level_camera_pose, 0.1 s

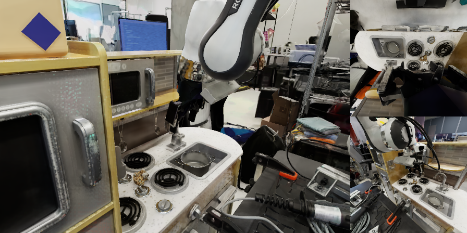R 31 248 569, -13 97 22, -63 9 -77, 88. Camera 533, 1 35 94, 100 -4 0
R508562392487597522437509423088

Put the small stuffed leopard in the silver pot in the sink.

R498572392480595523437506422088
